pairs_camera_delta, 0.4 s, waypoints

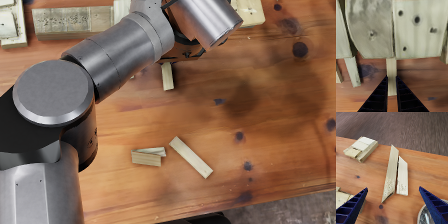R 309 -305 771, -42 -63 65, 90 -39 20, 103. L -3 -104 860, -16 13 98, 98 -10 17, 17. Camera 844, 16 -15 -98

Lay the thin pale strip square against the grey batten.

L: position x=-2 y=-7 z=+5 rotation rx=-0.1 ry=-0.1 rz=-0.3 grip=-17
